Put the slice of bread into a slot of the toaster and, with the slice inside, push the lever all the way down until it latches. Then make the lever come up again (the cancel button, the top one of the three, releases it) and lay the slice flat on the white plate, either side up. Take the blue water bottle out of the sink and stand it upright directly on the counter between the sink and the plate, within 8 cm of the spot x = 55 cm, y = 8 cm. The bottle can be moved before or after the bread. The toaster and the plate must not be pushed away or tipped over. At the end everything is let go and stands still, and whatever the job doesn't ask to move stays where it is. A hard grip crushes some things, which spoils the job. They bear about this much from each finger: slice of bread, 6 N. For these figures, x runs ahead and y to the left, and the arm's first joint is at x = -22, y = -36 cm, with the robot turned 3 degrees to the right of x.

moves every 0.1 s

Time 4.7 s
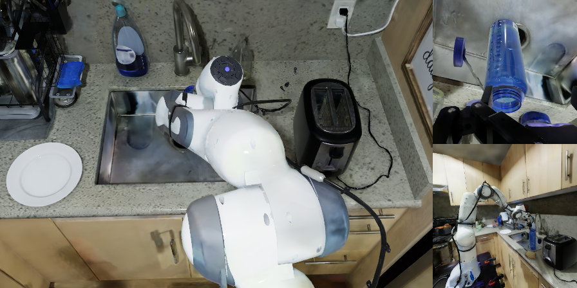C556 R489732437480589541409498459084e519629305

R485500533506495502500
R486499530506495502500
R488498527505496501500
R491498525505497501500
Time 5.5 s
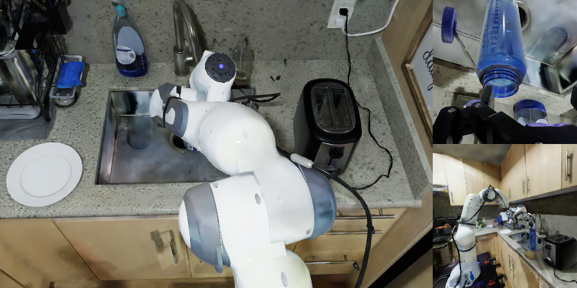C556 R483732446476586546411500454084e517633312

R494498517504498501500
R495498514503498501500
R497498512502498501500
R498497510
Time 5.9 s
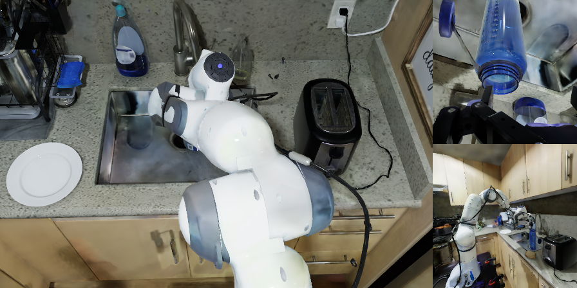C556 R482733448475585547412500453084e517634314

R499497508
R499497507
R498497506
R499498506
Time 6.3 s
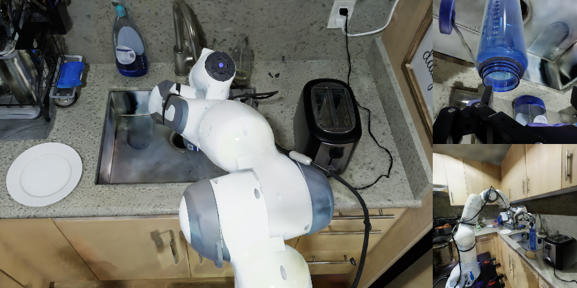C556 R482732449475584547412500453084e517634314

R499499504
R499500502
hold
hold
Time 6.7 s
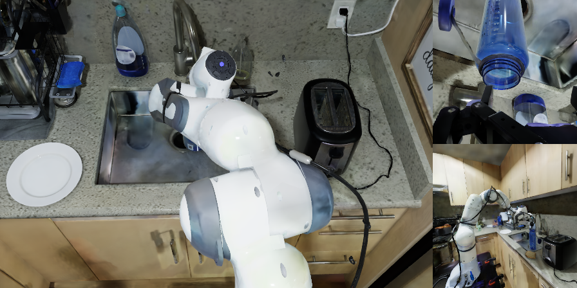C556 R482732451474584548412500452084e517635315

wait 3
R506506512
R512512524
R515516531
R510523531
R503525527
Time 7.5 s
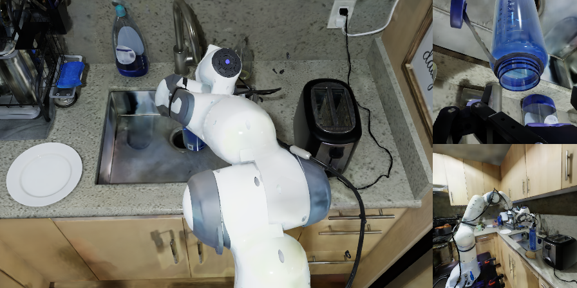C556 R486736457475584549412501453084e518639320

R497523522
R495517517
R495513514
R496510511
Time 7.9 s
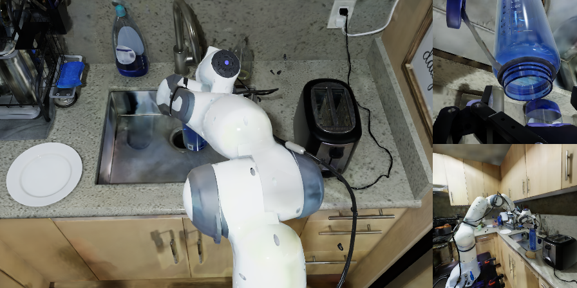C556 R485741462474584548412500453084e517644326

R496509509
R496508508
R496508507
R496509507
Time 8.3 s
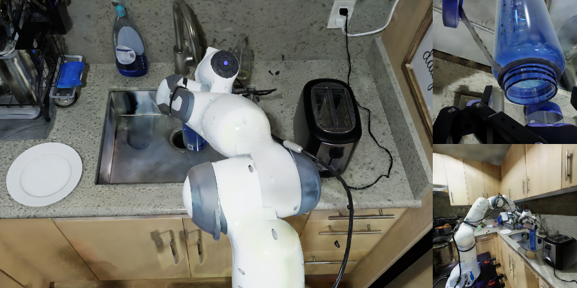C556 R485744464474584548412499453084e517646328

R496509506
R497506505500500499460
R498503504500500499460
R498501503501500499460
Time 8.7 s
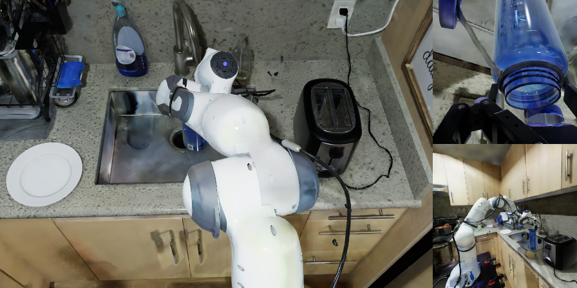C556 R484746465474584547412499453073e517648329

R498500502501500499460
R498500501501500499460
R498500501501500499460
R498500501501500499460
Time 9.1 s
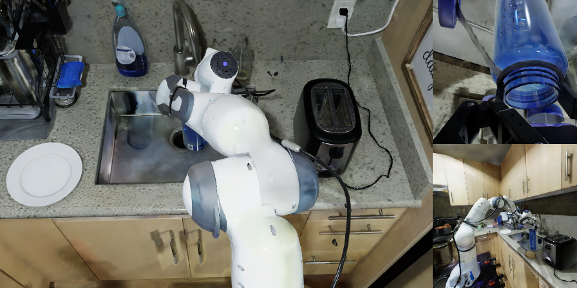C556 R484746465474584548412499453060e517648329

R498500501500500499460
hold
hold
hold
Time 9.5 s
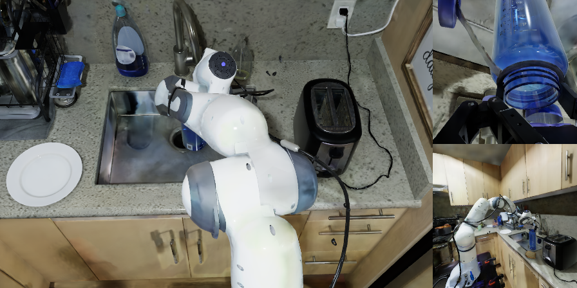C556 R483746465474584548412500452060e516648329

R502500501
R503500501
R503500501
R503500500
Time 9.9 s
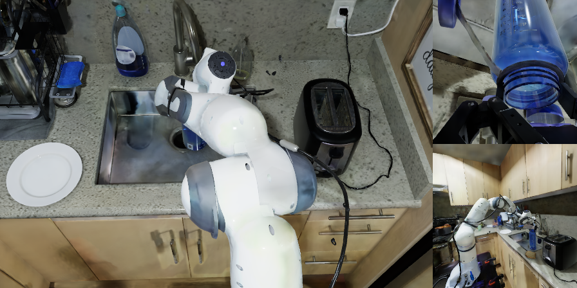C556 R483746465474584548412500453060e516648330

hold
hold
hold
hold
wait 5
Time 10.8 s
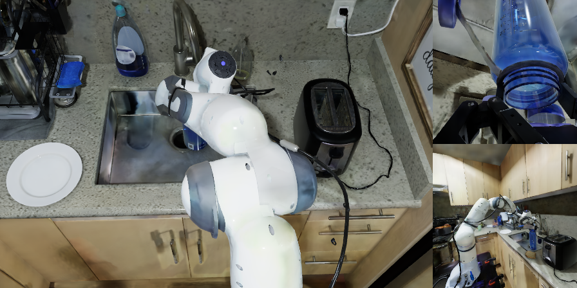C556 R484746466475584548412500453060e516648329

R499483485
R498465472
R490448464
R483434457
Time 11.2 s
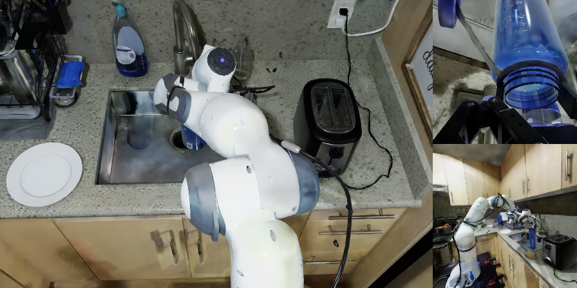C556 R483742464474584548412500453060e516646327

R472429456
R465430458
R461434461
R460438465
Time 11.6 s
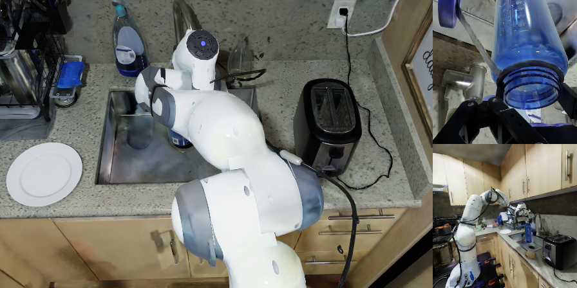C556 R471720454474584547412500452060e514635315

R459444470
R457448474
R457458480
R457464486
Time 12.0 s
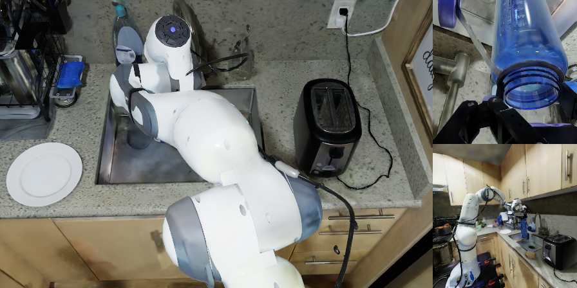C556 R457706447475585547412500453060e511631308

R462472491
R461478496
R459482499
R458485502
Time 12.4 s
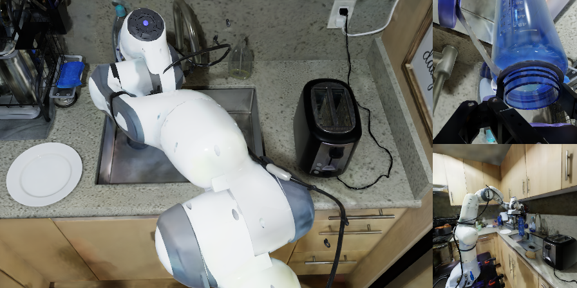C556 R448701445475585547412500453060e509631306

R453489506
R450493509
R448495511
R447496512
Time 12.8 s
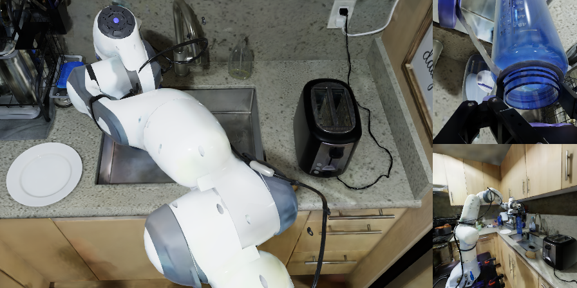C556 R433700444475585547412500453060e504634309

R446496513
R446495514
R445495514
R445495514
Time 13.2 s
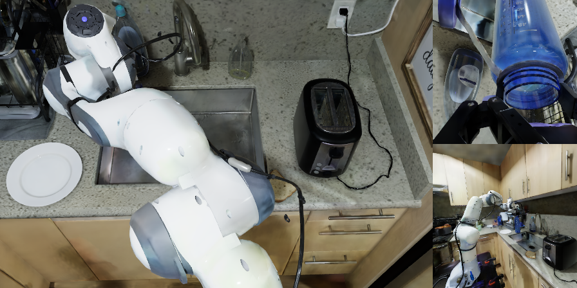C556 R418700445475585547412500453060e497640314

R445495514
R444495514
R445495515
R448495515
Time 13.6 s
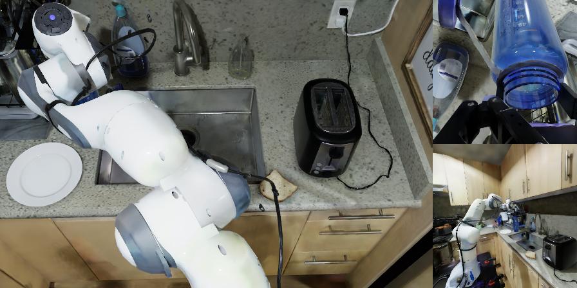C556 R404700446476585546412500453060e489648319

R459495514
R466500513503500502490
R473504512503500502490
R477506510
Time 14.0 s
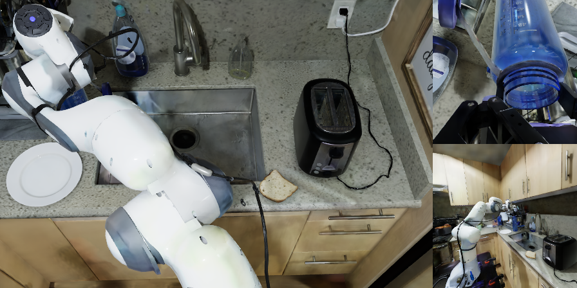C556 R395702448476585547412501453060e484656322

R482504508
R487504507
R492503505
R495503504
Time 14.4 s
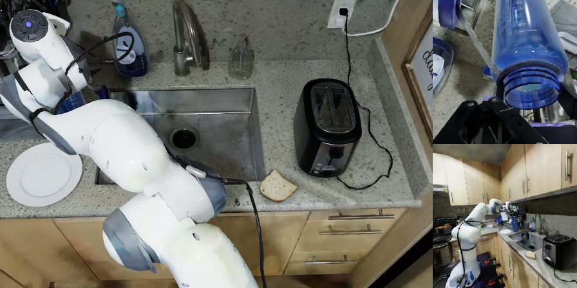C556 R392705448476585547412501453060e482660324

R495503504
R495503503
R495504503
R494503503
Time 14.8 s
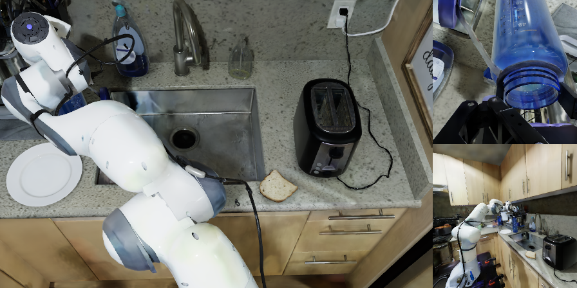C556 R392707449477585547411501454060e481661324

R494501503502499502490
R494500503502499502490
R494500503502499502490
R494500503502499502490
R494500503502499502490
R494500503502499502490
R495500503
R496500502
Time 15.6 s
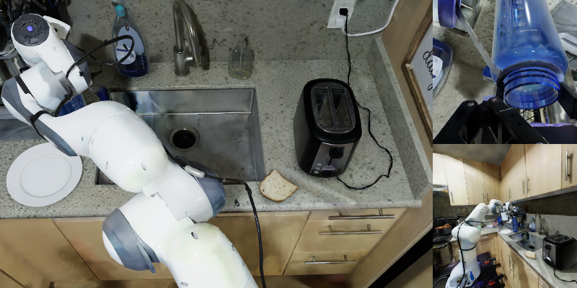C556 R391707449475584548412501453060e481661324

R498500501
hold
hold
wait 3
R500499500
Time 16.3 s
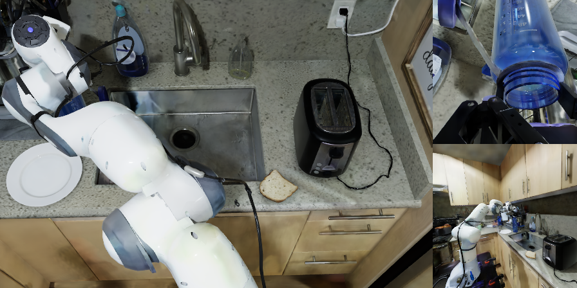C556 R391707450475584549412501453060e481661324

R500499500500500500525
R500499500500500500525
R500499500500500500525
R500499499500500500519
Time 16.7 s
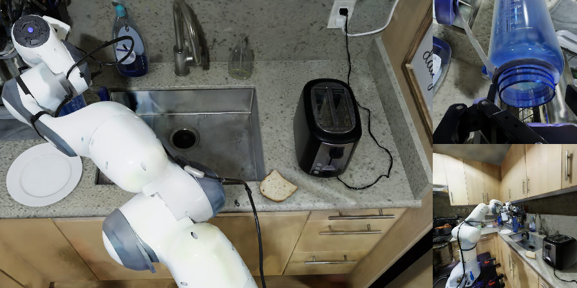C556 R391707450475584549412501453080e481661324

R500500499500500500510
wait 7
R505487492
R509475484
R517467476499500500500
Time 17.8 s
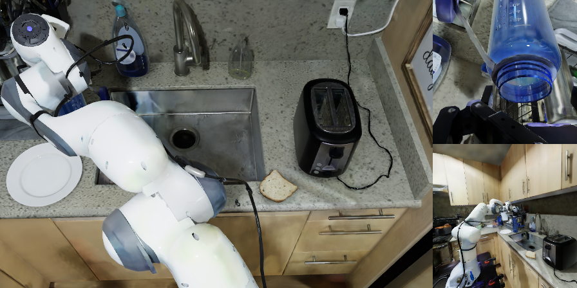C556 R391704449474583549412500453084e482659323

R525464470498500499500
R536476466496500498500
R544489465494501497500
R549501466493501497500
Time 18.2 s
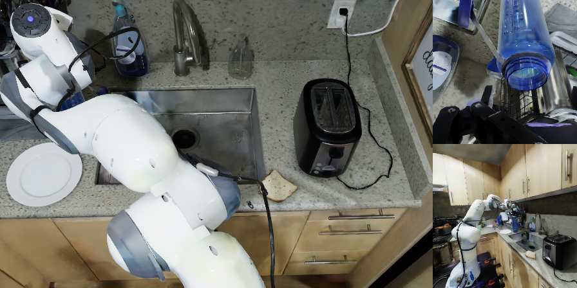C556 R399696442476584548411501454084e488647317

R552507467493500497500
R552508467493500497500
R550508466493499498500
R536505472495499499500
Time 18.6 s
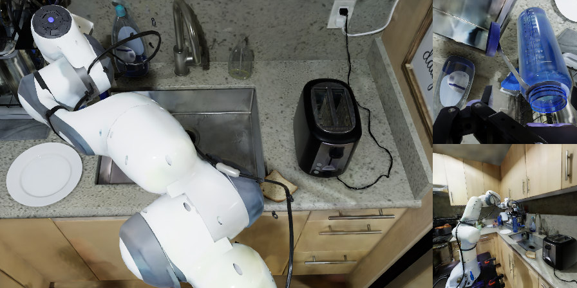C556 R413698436480588543411502455084e495638311

R535504472495499500500
R537504471495499500500
R541505470495499500500
R533503476496499500500
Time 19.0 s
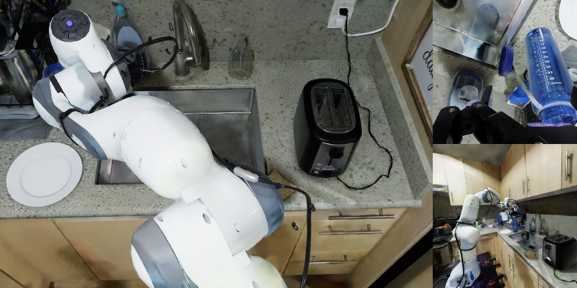C556 R423700430482590539410502456084e501632305

R535502476496499500500
R536503475495499500500
R541505473495500500500
R532503478496500500500
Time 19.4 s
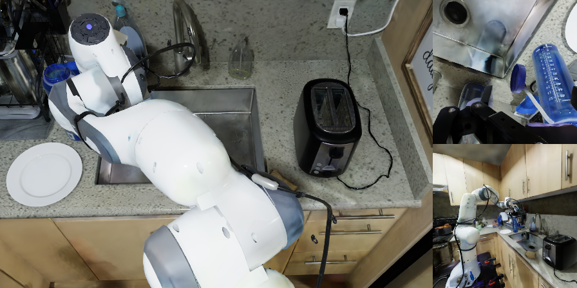C556 R434702425484592536410501456084e506628300

R534504478496500500500
R536505478495499499500
R541508477494499499500
R532505482495499499500
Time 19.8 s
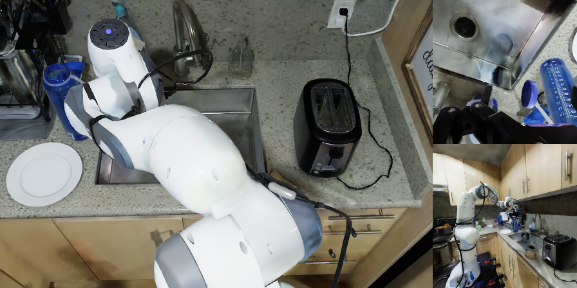C556 R442704421485593533410501456084e510626296

R534507481495500499500
R536508480495499499500
R542511478494499499500
R533507482495499500500
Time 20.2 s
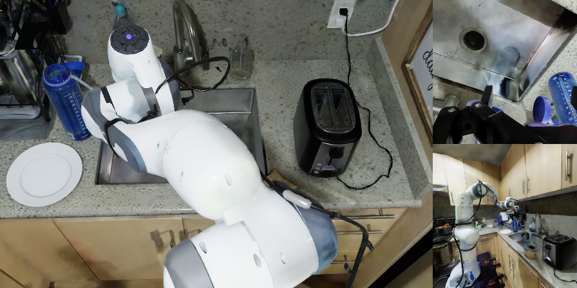C556 R453707417487594530410502457084e513624292

R534509483495500500500
R534511483495500500500
R539514483494499499500
R531510486496499500500
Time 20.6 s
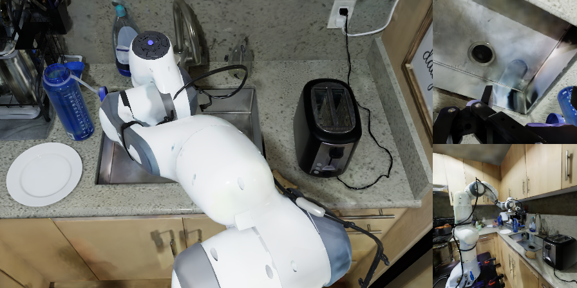C556 R465712414489596526410501457084e516623289

R532510487496499500500
R534511486495499500500
R539514486495500500500
R530510489496500500500
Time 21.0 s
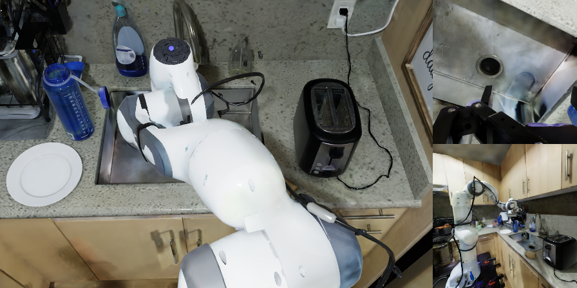C556 R475717411491597522409501458084e519622288

R531510488496500500500
R532511488496499500500
R537513487495499500500
R530509490496499501500
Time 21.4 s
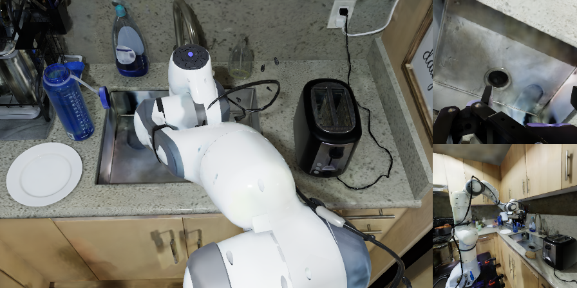C556 R485722409493598519409502458084e520622287

R531510489496500501500
R532511489496500500500
R537513487496500500500
R529509490497499500500
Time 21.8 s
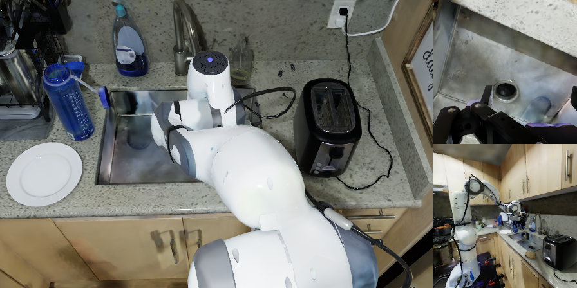C556 R494727406494599516409501458084e522621287

R531509490497499500500
R532510490497499500500
R538513490496500500500
R530509492497500500500
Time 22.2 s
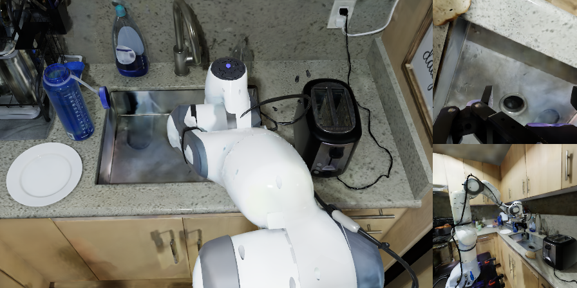C556 R506732403496599512409501458084e523621286

R531510493497500500500
R532511493497499500500
R538514492496499499500
R530511494497500500500
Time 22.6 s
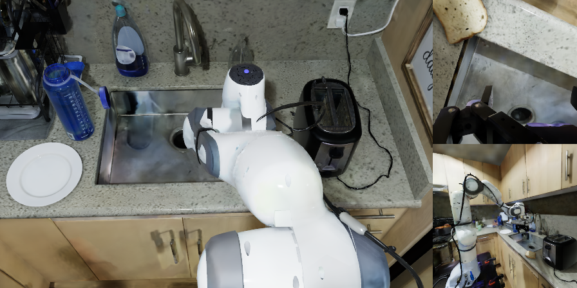C556 R516736400497600508409500459084e525621287

R532512495497500499500
R534515495496500499500
R537517496496499499500
R532515498496499499500
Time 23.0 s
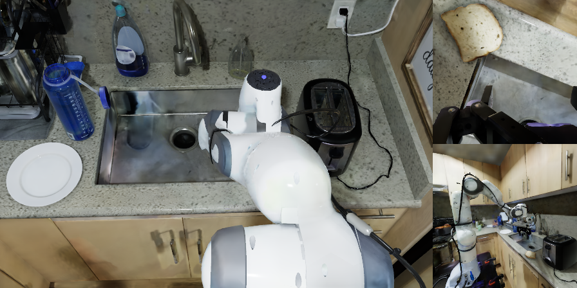C556 R525741397498600505409500459084e526622288

R529513499497499499500
R525511500497499499500
R522510501
R520508501498500499500
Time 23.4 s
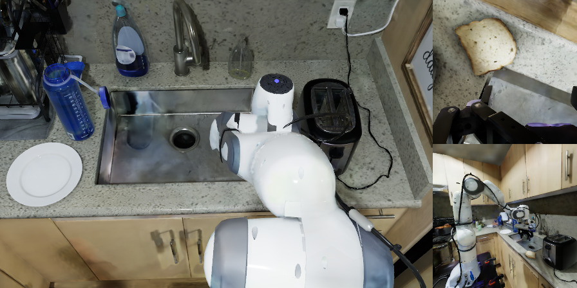C556 R532744396498600502409499459084e527622289

R518507502
R515506503
R514505503499499499500
R513504504
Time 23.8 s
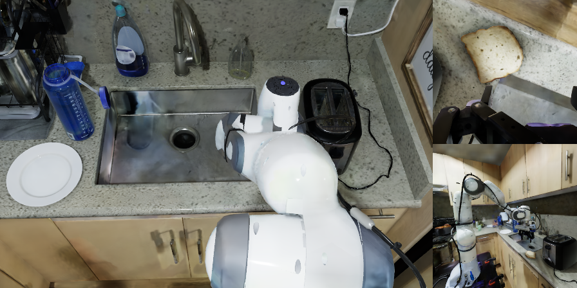C556 R536746395499600501408499460084e527623290

R513504504
R514504504499499499500
R512503505
R509502505
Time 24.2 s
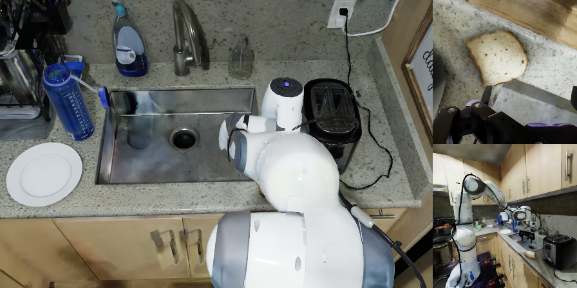C556 R538747394499600500409499460084e527623291

R507501506
R506500507
R506500507
R506500507
R505500507
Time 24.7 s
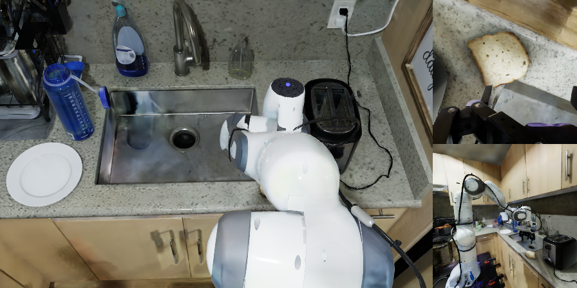C556 R539747394499600500409499459084e527623292

R504500507
R502500505
R500500503
hold
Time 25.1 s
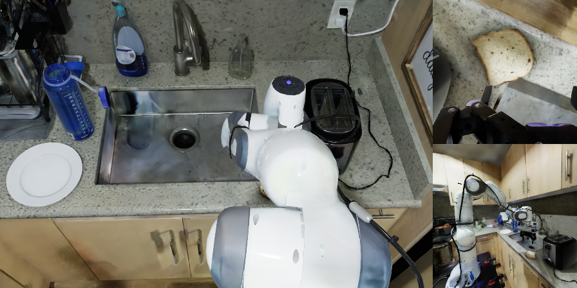C556 R540748396500600500409500459084e527623293

hold
R499499498
R499499498
R499499498
R499499498
R499499498
R500499498
R500499498
R500499498
R499499498
R499499498
R499499498
R499499498
R500499498
R500499498
